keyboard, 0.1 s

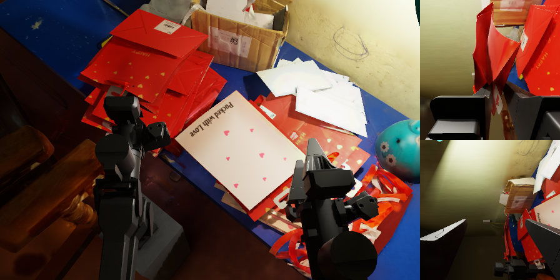R 160 568 227, -8 2 100, 0 100 -2, 84. L -166 678 405, -1 7 100, -1 100 -7, 11. Camera 875, 0 91 41, 100 0 0

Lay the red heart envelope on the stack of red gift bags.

R> x1 L> f5 k1 j1 x11
